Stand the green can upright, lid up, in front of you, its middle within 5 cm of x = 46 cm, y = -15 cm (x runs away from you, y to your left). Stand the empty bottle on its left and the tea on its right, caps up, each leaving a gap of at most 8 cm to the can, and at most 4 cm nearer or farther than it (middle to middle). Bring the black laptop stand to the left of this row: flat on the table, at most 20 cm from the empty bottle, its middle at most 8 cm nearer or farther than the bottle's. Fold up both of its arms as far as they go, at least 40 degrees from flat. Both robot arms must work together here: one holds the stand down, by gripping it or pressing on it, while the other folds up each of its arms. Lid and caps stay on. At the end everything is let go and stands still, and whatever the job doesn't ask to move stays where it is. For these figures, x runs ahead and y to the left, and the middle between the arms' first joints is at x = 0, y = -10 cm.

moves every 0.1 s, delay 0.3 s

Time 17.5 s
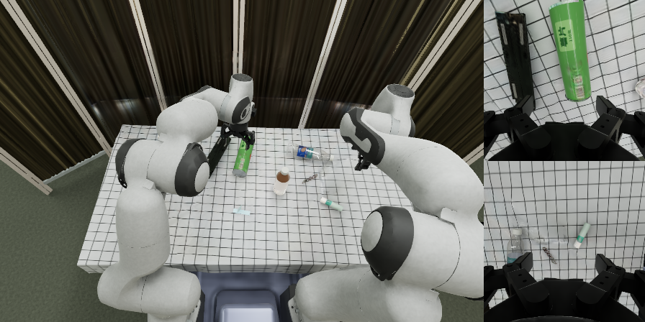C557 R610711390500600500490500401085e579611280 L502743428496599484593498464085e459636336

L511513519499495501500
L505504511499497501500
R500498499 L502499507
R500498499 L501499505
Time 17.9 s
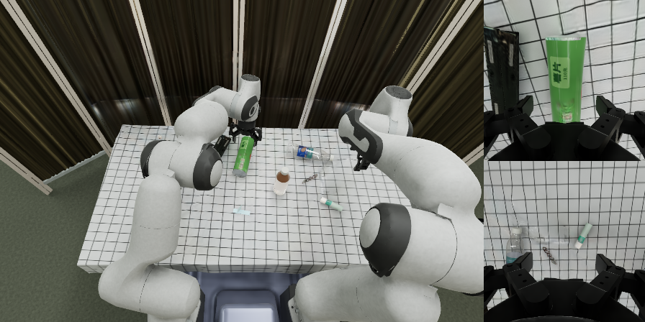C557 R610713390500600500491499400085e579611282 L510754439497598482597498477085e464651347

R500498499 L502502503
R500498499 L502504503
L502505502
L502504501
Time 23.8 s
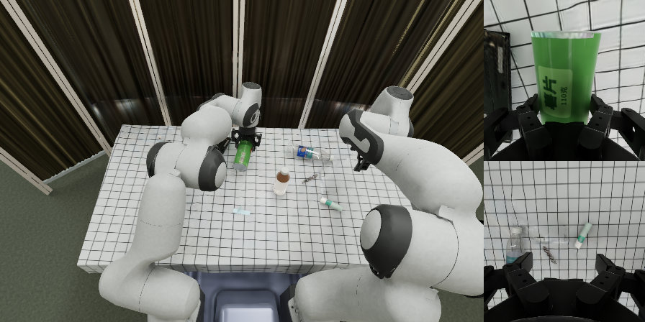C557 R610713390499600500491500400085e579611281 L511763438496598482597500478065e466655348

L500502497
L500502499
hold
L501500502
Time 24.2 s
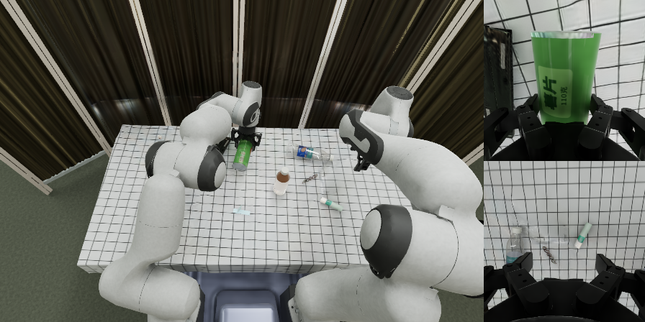C557 R610713390499600500491500400085e579611281 L510761437495598481597501477065e466654348

L501500503
L501500503
L501500502
hold
hold
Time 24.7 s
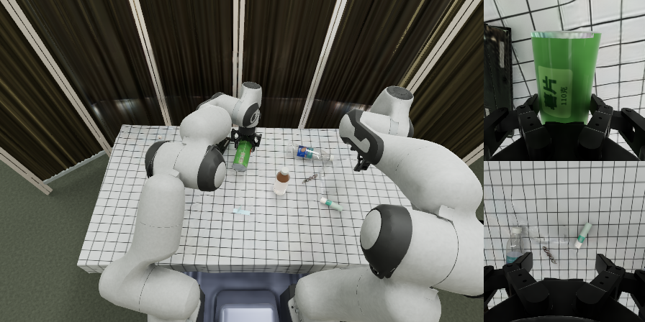C557 R610713390499600500491500400085e579611281 L510761437495598481597501477065e466654347

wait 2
L502480498502502498490
L502459496504504498490
L502442490512513495490
L501432483519520493490
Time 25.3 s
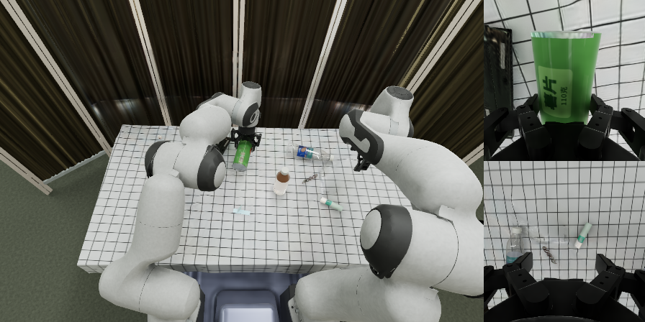C557 R610713390499600500491500400085e579611281 L510761437495598482597500477065e466653347

L500437472524526491490
L496446461527530490490
L493459455527531487490
L493469453526532485490
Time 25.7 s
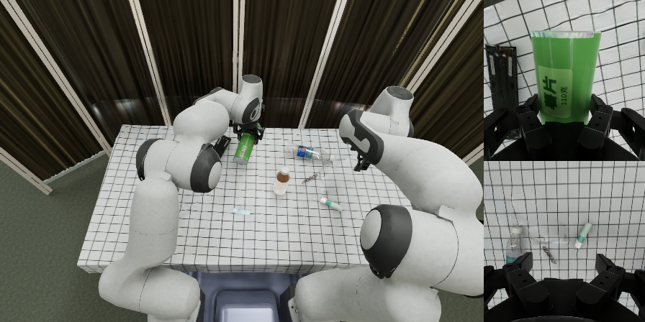C557 R610713390499600500491500400085e579611281 L514746439502600496594497465065e463642340

L491479457523529484490
L491484463521527485490
L494488470518524486490
L498489478515520488490
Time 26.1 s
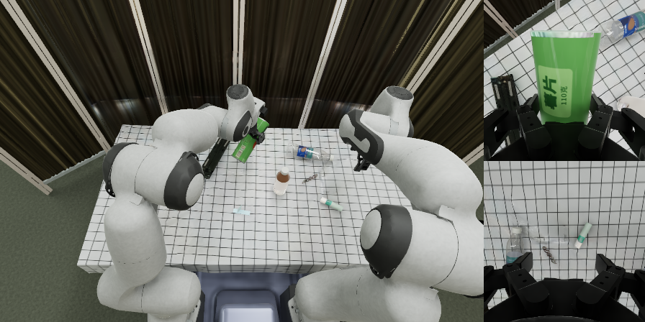C557 R610713390499600500491500400085e579611281 L517731427526594523575495434065e455623321

L501490486511515491490
L504490488511516490490
L508488488511517487490
L509489485511520483490
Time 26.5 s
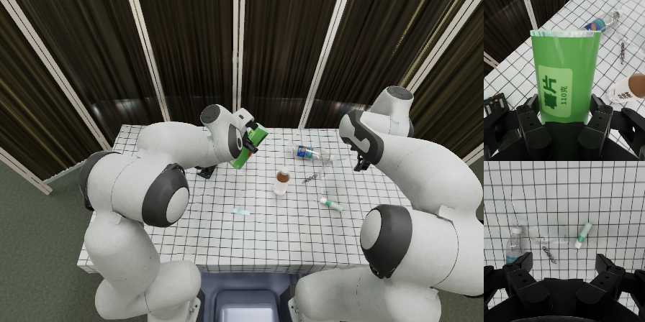C557 R610713390499600500491500400085e579611281 L515729419543585529560497420065e450618312

L509489487509518485490
L510488485509520482490
L513488481509525475490
L516488475510530469490
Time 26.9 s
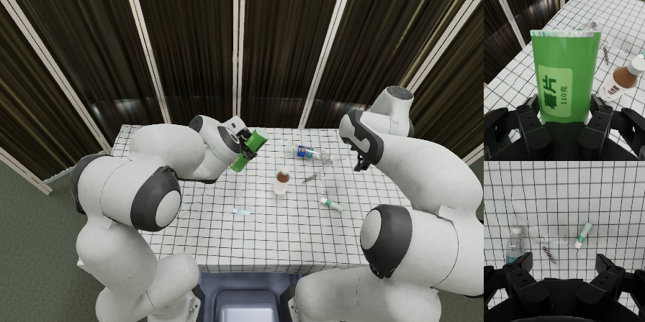C557 R610713390499600500491500400085e579611281 L515729414558576529546498411065e447617310

L515494472508533464490
L515499472506533461490
L517510477502531461490
L516519481500528463490
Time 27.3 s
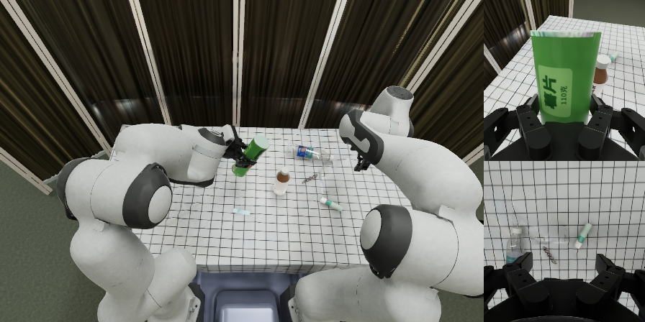C557 R610713390499600500491500400085e579611281 L517728404579559516521498402065e441617311

L515524494499519471490
L514527503500511479490
L513527509500506487490
L512523510501504491490
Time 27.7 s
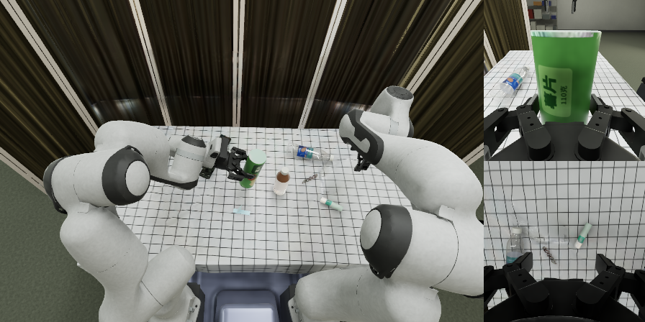C557 R610713390499600500491500400085e579611281 L518732391594533489490497401065e428625322

L509520512502503495490
L507519513502502496490
L505518513502502497490
L505518513502502497490
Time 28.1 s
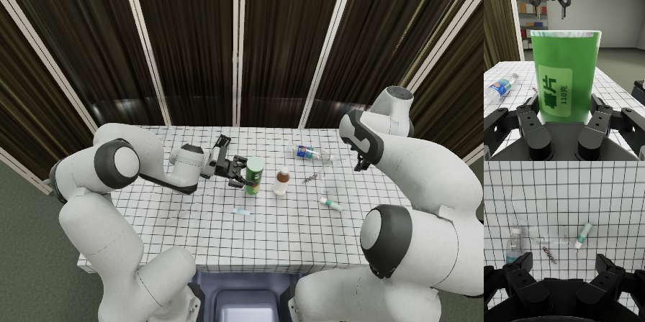C557 R610713390499600500491500400085e579611281 L520741389596521484484497401065e418637333

L505517513502502497490
L505517513502502496490
L505515513502502496490
L505515513502502496490
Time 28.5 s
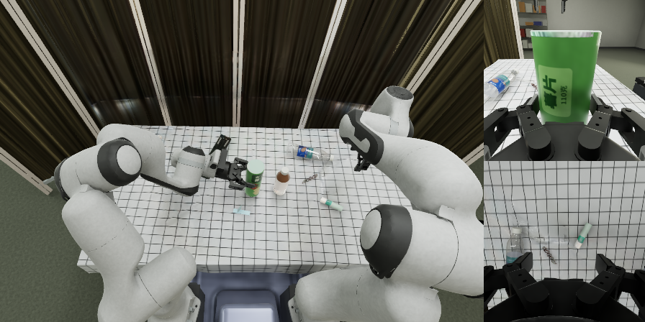C557 R610713390499600500491500400085e579611281 L520746389596522484484497401065e418640336

L505514513502502496490
L505513513502502497490
L506510512501502497490
L506508512501502497490
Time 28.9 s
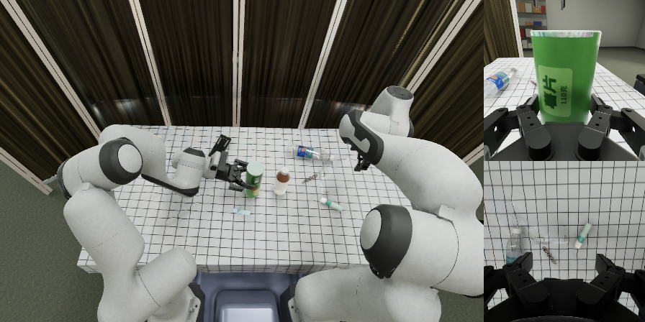C557 R610713390499600500491500400085e579611281 L520749389596521483484497401065e418643337

L505506512502502497490
L505506512502501497490
L504506512502501497490
L504506511501501497490
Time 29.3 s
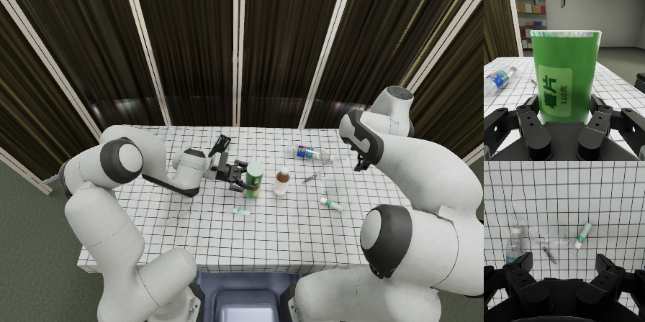C557 R610713390499600500491500400085e579611281 L521750389596521483483497401065e417644339

L504505510501501497490
L504503509501501497490
L502502506
L501502503
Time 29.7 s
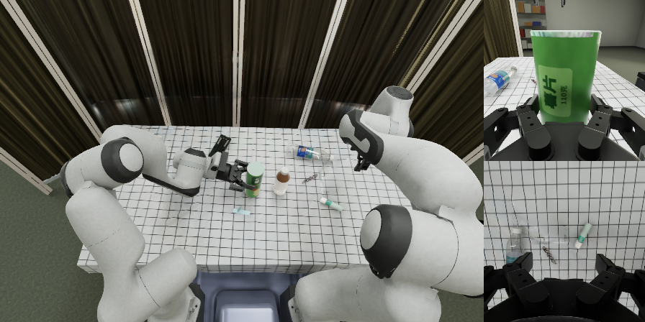C557 R610713390499600500491500400085e579611281 L521751390596521483483498401065e417645339

L499502501
L498502500
L498502499
L498502499
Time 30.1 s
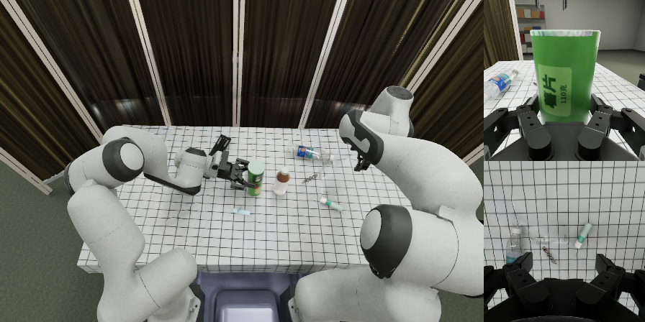C557 R610713390499600500491500400085e579611281 L522751392597518482482499402065e417648341

R494507519500502503500 L499501500500500501520
R489513537501503506500 L500500500500500501520
R484529556501506511500 L500500500500500501520
R482545570501507514500 L500500500500500501513
R486561576501507515495 L490496501
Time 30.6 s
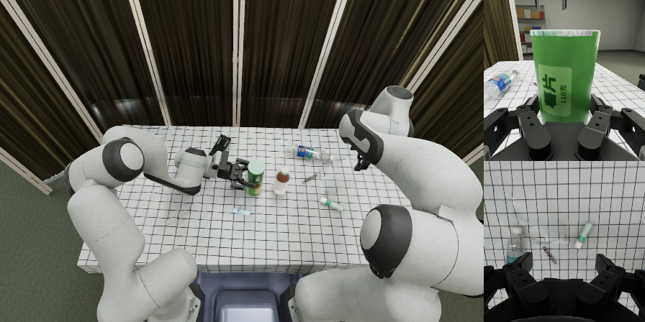C557 R609712391499600500491500400085e579611283 L522751392597518482482499402068e417648341

R490572578501508514495 L480493502
R491577576502508514495 L457488506
R491578573503508514500 L438481508
R490574567504507513500 L423473508500498509500
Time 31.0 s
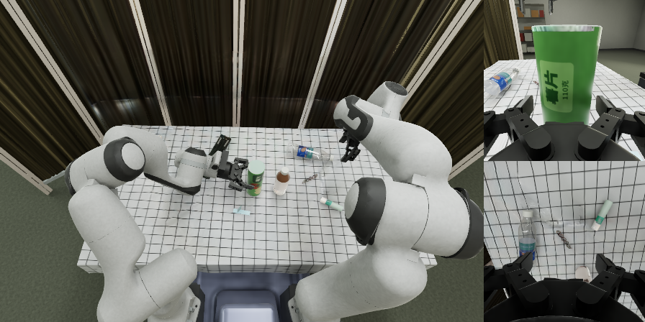C557 R602721406484599503485500401082e576614299 L521752393597519482482500402085e417648341

R489570563504507513500 L416466505501497520500
R488558553504506510500 L418458499502496529500
R488549546504505508500 L422452490502497534500
R493532533504504505500 L424450480501497537500
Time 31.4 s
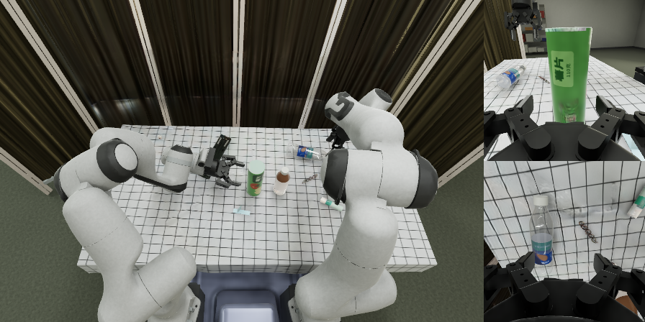C557 R596744425470595505479498402079e573626325 L501751399596522485484502401085e414644336

R497518523504504504500 L424453475501496538500
R501509516504504504500 L422456473500494538500
R502505512504504504500 L420459472500493537500
R502505510503504504500 L419461473500493536500
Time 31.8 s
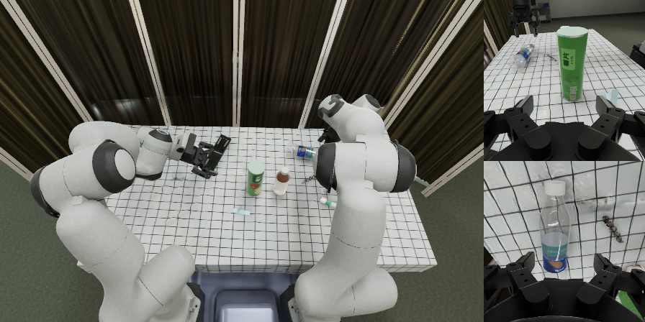C557 R593754433466594505477497403079e573635335 L481740402587548489485503401085e420629323

R501506509503504504500 L420463473500492535500
R501507507503503503500 L420465474499492534500
R502507505 L421467475499491533500
R501506503 L421470476499491533500
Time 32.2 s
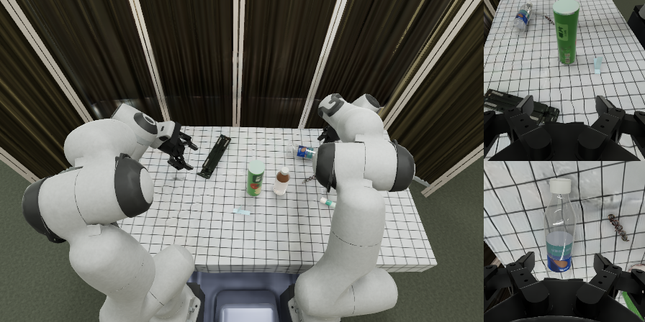C557 R593754435465593508475498403079e574636336 L453726401561579495488503401085e435615304

R500503502 L420472478500491533500
R499501502 L422479481500491532500
R499499501 L425484482500491531500
L438496484500492524500
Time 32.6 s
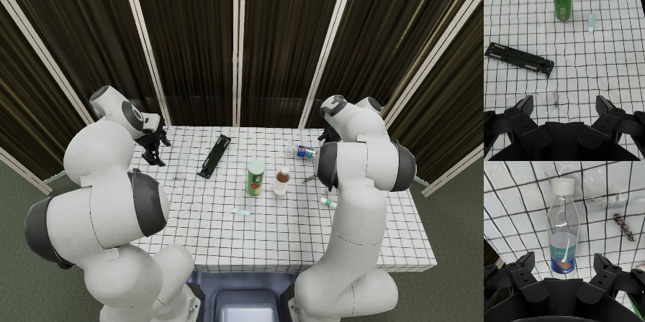C557 R593756436463592510474500404079e575637337 L428717397531595498492500400085e443612294

L450505485500493517500
L470507486500494510500
L485508486500494505500
L495507488500495503500
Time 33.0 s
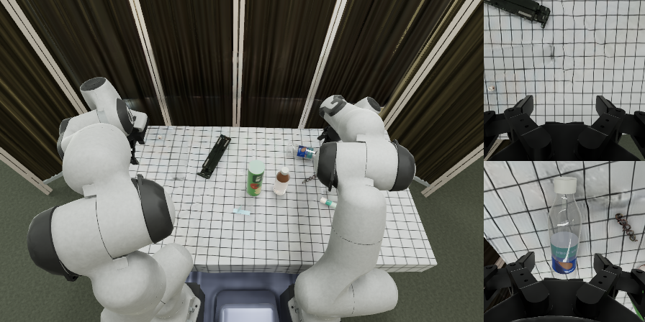C557 R593756437463592510474500404079e575637337 L406714396505600499495500400085e446611291

L499506489499495502500
L500505489499495502500
L500504490499495502500
L500503491500496502500
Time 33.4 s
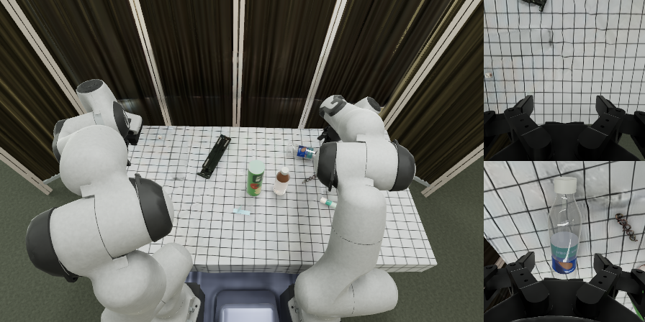C557 R593756437463592510474500404079e575637337 L402714395502600500496500400085e446611291

L500501492500498502500
L500499493
L500496495
L500496497
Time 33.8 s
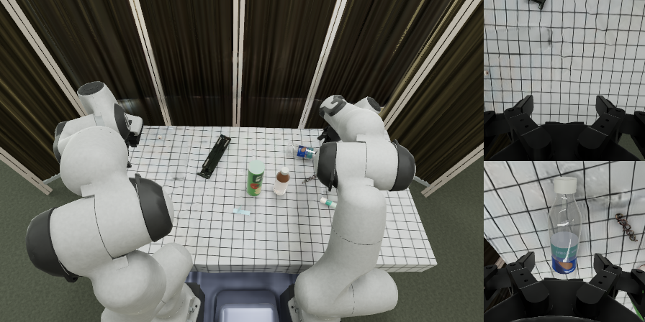C557 R593756437463592510474500404079e575637337 L402716394502600499500499400085e446611291

L501497499
hold
hold
hold
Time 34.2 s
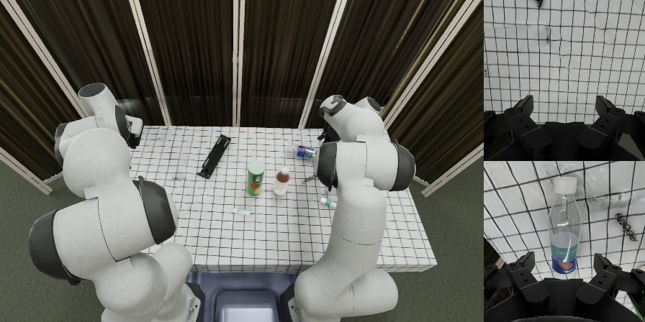C557 R593756437463592510474500404079e575637337 L402715393500600500500500400085e447611290

hold
hold
hold
hold
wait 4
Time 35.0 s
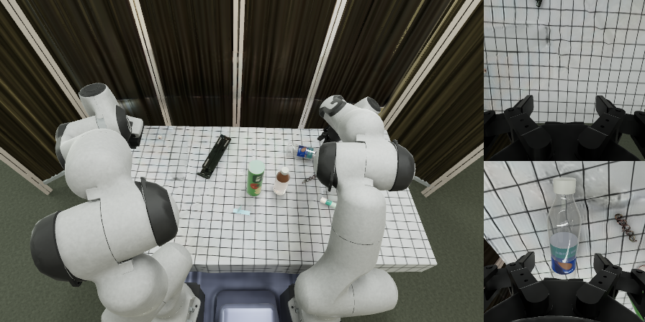C557 R593756437464593510474500404079e574637337 L403715392500600499500499400085e448611290

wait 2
R494512503
R488526505
R488527506
R487535507
R488540509
R490539509 L500499502
R492536510 L500499502
R494528510 L499498502
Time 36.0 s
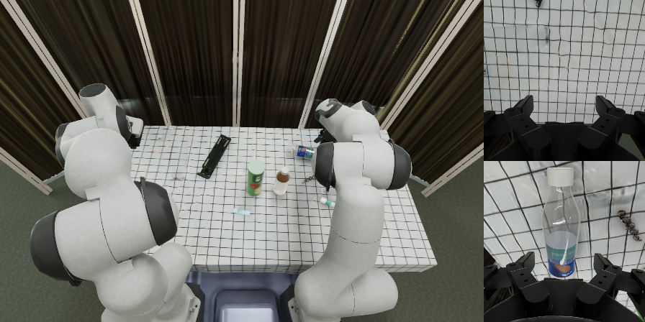C557 R590761436464593510473500404079e573639338 L403716392500600499500499400085e448611290

R496520511 L500498502
R498514512 L500498502
R499511512
R499510512
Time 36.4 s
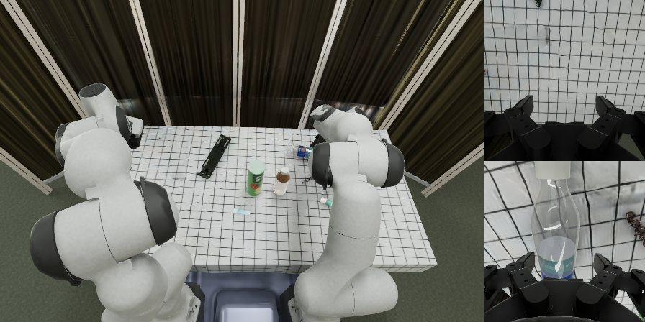C557 R587770436464593509473499404079e573642341 L403716392500600499500499400085e448611290

R499510512
R499510512
R499510512
R500510510500499500460
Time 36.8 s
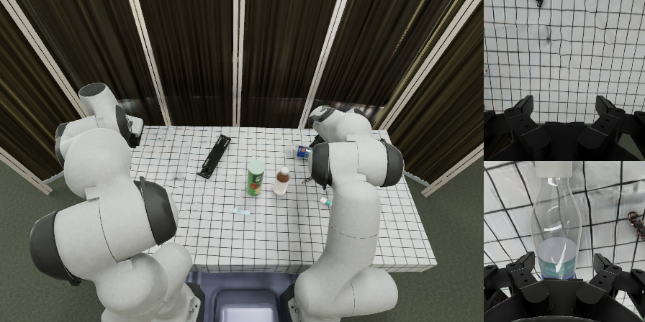C557 R587770436464593510473500404079e573643342 L402715393500600500500500400085e448611290

R500509507500499500460
R501506504500500500460
R502501502500500501460
R501499500500500501460
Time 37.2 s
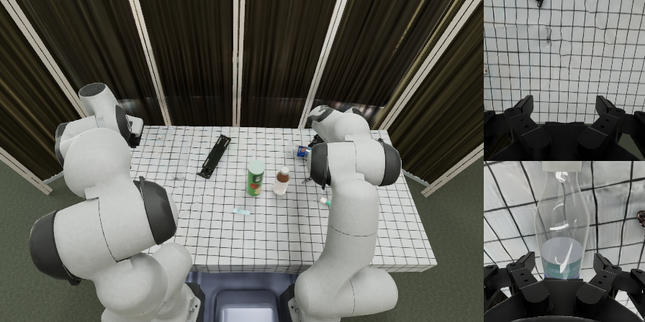C557 R586772438464593510474500403072e573645343 L402716393500600500500500400085e447611290

R501500498500500501460
R501495498500500500460
R500491498
R500482498
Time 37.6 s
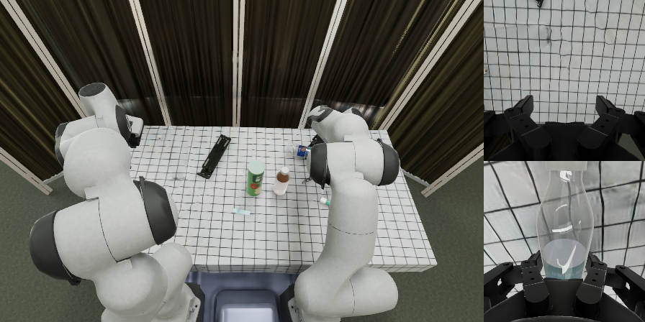C557 R586773440464593510474500403055e573646344 L402715393500600500500500400085e447611290

R500473497
R500465497
R500458494
R500464491
R501472488497500500490
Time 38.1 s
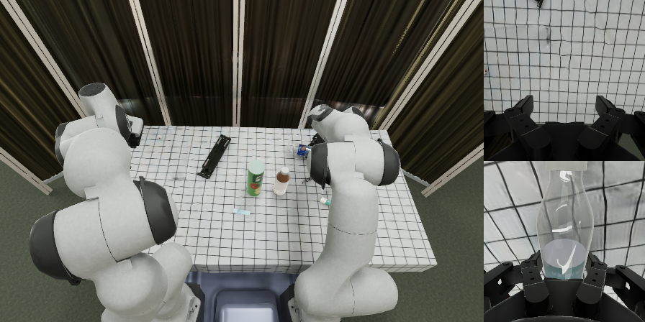C557 R586772441464593511474501403055e573646344 L402715393500600499500499400085e447611290

R501481485496500499490
R501488484495500499490
R501490484495500499490
R501490484495500499490
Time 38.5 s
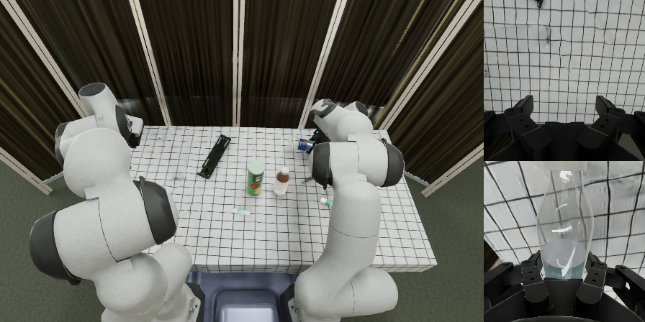C557 R586765443463592514474504403055e573643342 L403715393500600499500499400085e447611290

R501489486496500498490
R500490489
R499493493
R498497496
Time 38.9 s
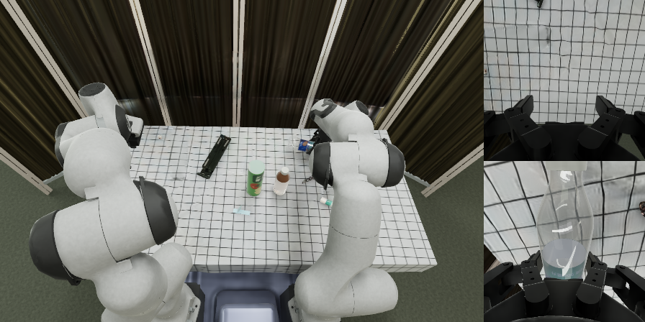C557 R586764441463592511474501403055e573642341 L403715393500600499500499400085e447611290

hold
R500503501
R501504502
R502503503
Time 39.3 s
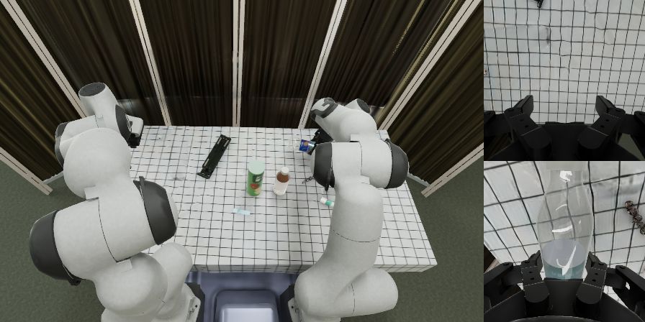C557 R586761439464593509474500403055e573639339 L403715393500600499500499400085e447611290

R502503504
R502503504
R501503504
R501503504
R501503504
R501503504
R501503504
R501502504
R501501503
R501501502
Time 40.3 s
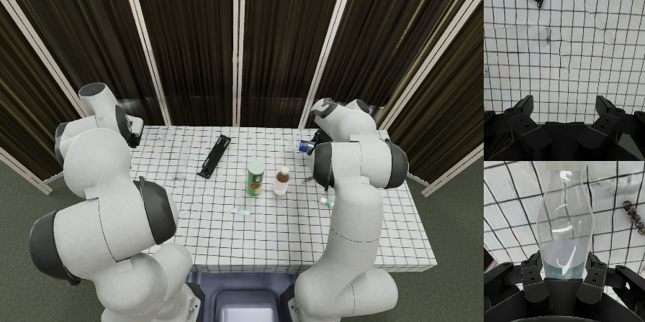C557 R586761438464593509474499403055e573639339 L403715393500600499500499400085e447611290

hold
hold
hold
hold
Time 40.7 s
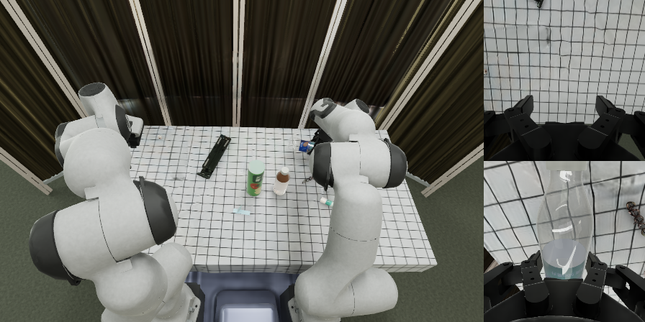C557 R586762439464593509474500403055e573640340 L403715393500600499500499400085e447611290

R499477499
R498454499
R495428496
R490406491
R483396485
R478394481500499503490
